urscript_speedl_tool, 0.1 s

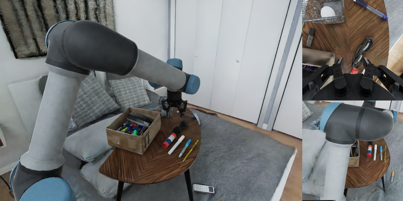R 99 504 811, 0 100 0, 97 0 -24, 52. Camera 599, -2 45 89, 100 6 0

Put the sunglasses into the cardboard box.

speedl(in_tool([0.020, 0.063, 0.067, 0.00, 0.01, 0.90]), a=5)
rq_move(99)
